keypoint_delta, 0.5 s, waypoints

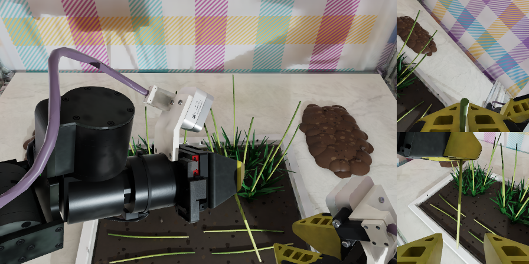R 104 340 150, -66 39 64, 72 10 69, 32. L 44 312 228, 88 31 37, 48 -58 -66, 3. Camera 585, 0 73 68, 100 0 0

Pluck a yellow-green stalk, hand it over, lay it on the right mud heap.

R449527543503498504497503495 L500501501495504506499498500
